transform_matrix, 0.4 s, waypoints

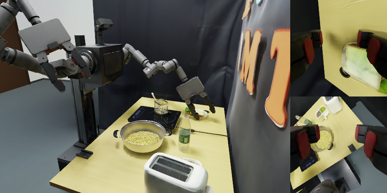R 180 -507 432, 55 -1 -83, -52 -78 -34, 106. L 753 170 58, 56 -2 -83, -83 1 -56, 106. Camera 750 -1147 652, -32 88 -34, 94 34 0
right matrix: 0.649 -0.522 0.554 0.180 -0.621 -0.783 -0.009 -0.507 0.439 -0.338 -0.833 0.432; gripper: 0.106
left matrix: -0.021 -0.827 0.562 0.753 -1.000 0.014 -0.017 0.170 0.006 -0.562 -0.827 0.058; gripper: 0.106

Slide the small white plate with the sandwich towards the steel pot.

right matrix: 0.649 -0.522 0.554 0.180 -0.622 -0.783 -0.009 -0.507 0.438 -0.339 -0.833 0.432
left matrix: -0.022 -0.830 0.557 0.755 -1.000 0.016 -0.016 0.200 0.004 -0.557 -0.830 0.063
